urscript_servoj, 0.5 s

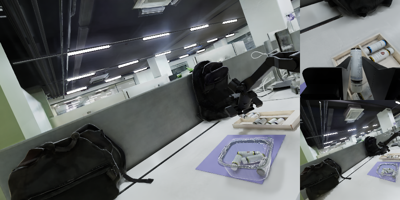R joints -24 154 126 -21 5 6, 598 -282 67, 57 -35 -75, -53 -85 -1, 19. Camera 57 573 397, 86 -50 -6, -48 -79 -37
servoj([-0.4185, 2.6817, 2.2051, -0.3671, 0.0865, 0.1073])
rq_move(200)

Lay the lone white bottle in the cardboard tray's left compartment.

servoj([-0.4182, 2.7272, 2.2265, -0.3377, 0.0840, 0.1041])
rq_move(255)
